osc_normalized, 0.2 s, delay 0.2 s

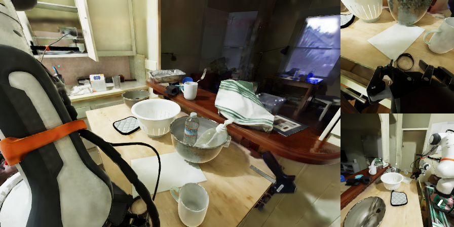R 315 -331 15, 68 40 -61, 50 -87 0, 87. Camera 282 -588 473, 40 79 -46, 90 -43 3

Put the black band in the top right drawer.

[0.004, 0.004, 0.000, 0.000, 0.000, 0.000, -0.09]
